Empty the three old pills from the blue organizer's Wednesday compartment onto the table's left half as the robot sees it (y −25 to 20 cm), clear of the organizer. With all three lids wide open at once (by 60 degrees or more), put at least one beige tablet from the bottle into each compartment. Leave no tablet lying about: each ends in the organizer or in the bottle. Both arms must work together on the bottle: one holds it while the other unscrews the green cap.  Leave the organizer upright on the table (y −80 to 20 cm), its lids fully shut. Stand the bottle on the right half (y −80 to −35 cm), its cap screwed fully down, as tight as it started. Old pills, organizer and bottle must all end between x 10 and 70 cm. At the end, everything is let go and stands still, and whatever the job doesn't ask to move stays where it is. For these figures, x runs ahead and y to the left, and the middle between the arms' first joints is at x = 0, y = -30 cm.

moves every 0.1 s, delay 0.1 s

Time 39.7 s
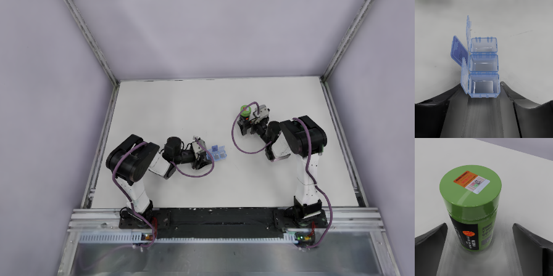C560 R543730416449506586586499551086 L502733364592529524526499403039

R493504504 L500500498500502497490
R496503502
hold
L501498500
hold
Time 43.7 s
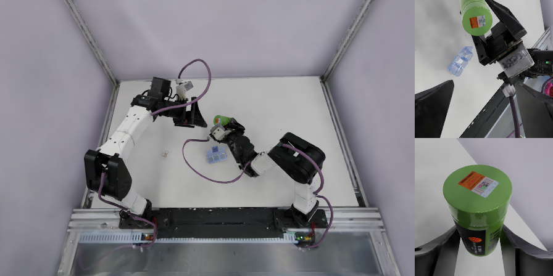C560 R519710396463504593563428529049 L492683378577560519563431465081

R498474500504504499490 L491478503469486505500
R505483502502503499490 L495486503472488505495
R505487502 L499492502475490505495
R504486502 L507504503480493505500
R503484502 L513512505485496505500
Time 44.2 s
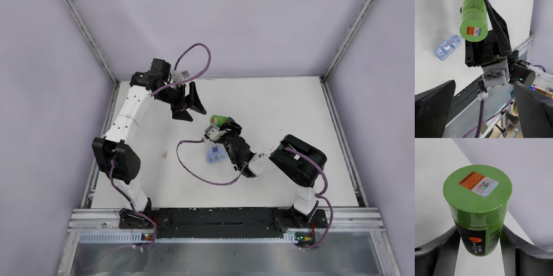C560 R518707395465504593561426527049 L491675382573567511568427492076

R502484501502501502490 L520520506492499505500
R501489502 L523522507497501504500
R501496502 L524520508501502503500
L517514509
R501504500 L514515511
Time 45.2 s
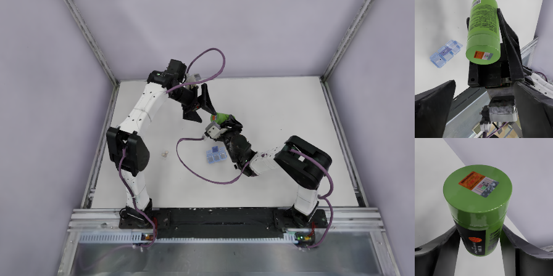C560 R518702395465502594563426525049 L501684385570571508571430492076

L511516506
L511516506500501502500
L509513505
L507510504
L506508504
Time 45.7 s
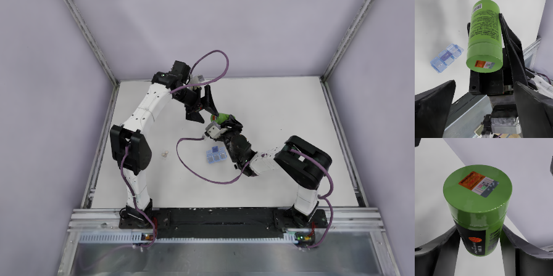C560 R518702395465502594563426525049 L503686386569572507572431491076

L505508503
L505508503
L504507502
L503505502
L501502501
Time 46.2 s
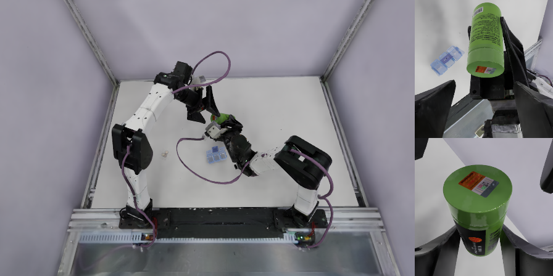C560 R518702395465502594563426525049 L504688387569572507573432492076

hold
hold
hold
hold
hold
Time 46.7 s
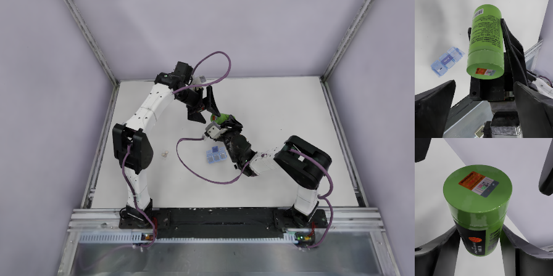C560 R518703395466502594563426525049 L504689387569573507573432492076

L501499501
L503499503
L506502504502502500500
L508504505503503501500
L509502505505504501500
L507499506506503500500
L506497508509506501492
L506497509512508502492
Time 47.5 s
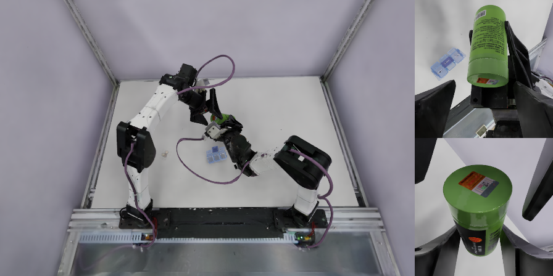C560 R518703395466502594563426525049 L506692387567574505574433491074

L506498508513510502494
L505499506514512503494
L504498506516514504494
L502495507514511503500
L500494505510508502500
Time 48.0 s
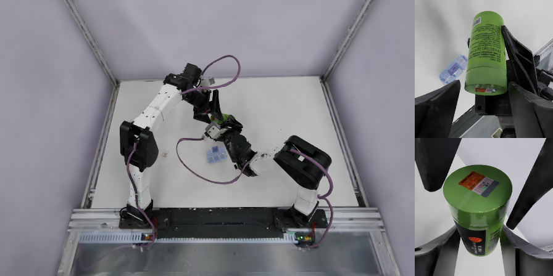C560 R518703395466502594563426525049 L509694388565575506574438474063

L499495503507505501500
L498494503505503501500
L499494503504502500500
L499494503503502500500
L499494502503502500500
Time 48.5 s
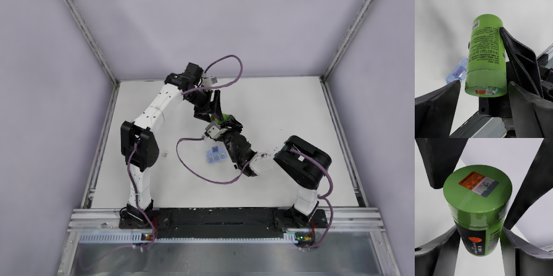C560 R518703395466502594563426525049 L508693389565576508574440469063

L499495501
hold
hold
hold
hold
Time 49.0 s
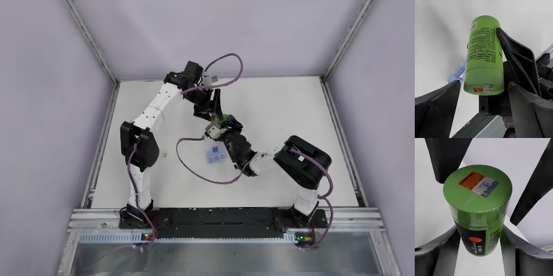C560 R518703395466502594563426525049 L508692389565576508573441466063

hold
hold
L501500500500499500460
L500500500500499500460
L500500500500499500460
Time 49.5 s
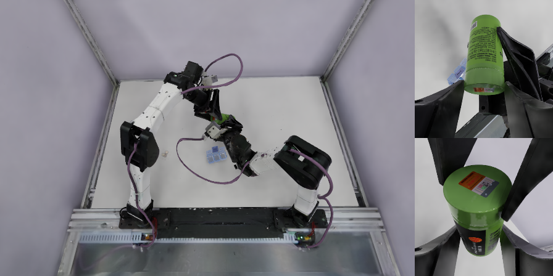C560 R518703395465502594563426525049 L508692389565576508573441466049

L500500501500499500460
L500500500494494497460
L500500500489488495460
L500500500483483493490
L501500498480480491490
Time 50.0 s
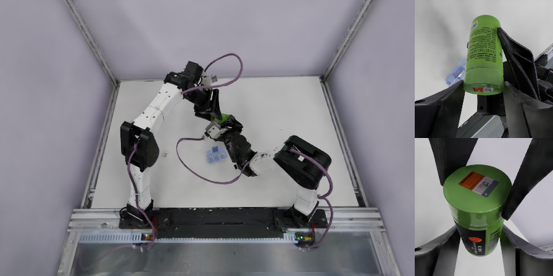C560 R519703395466503594563426524049 L509693389565575508574439473049

L501498498478478490490
R499497500 L500496498477477489490
R499495500 L500494498477477490490
R499495500 L500493498477477490490
R499495500 L500493498478477490490
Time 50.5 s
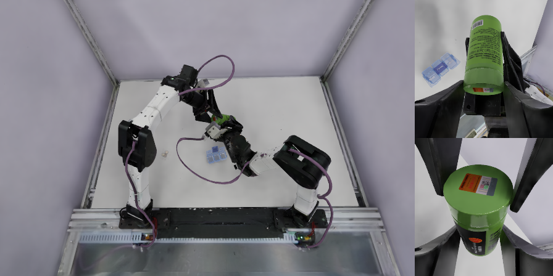C560 R519704395467504594563426525049 L509694389571570507569429510049

R499495500 L500493498478477490490
R499495500 L500493497478477489490
R499495500 L500493498478477489490
R499496500 L500492498478477489490
R499496500 L501492498478478490490
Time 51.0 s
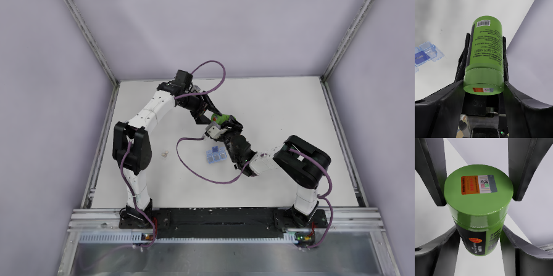C560 R519704395466503594563426525049 L508694389575565510557428541049

R499496500 L501492498478478490490
R499497500 L501493499479478489490
L501493499479478489490
L500493499479478489490
L500493499479479490490
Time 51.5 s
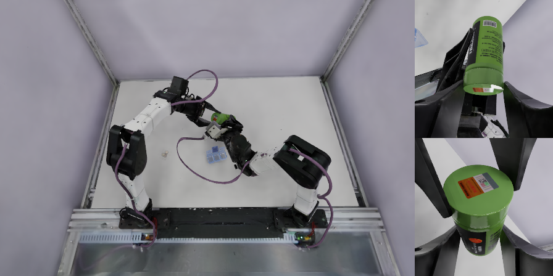C560 R519703396466502594563427524049 L508693389578561515536437569049

L500493499479479490490
L497491498484484492490
L494489497489489494490
L489485495494494496490
R500503500 L484481493497496497490
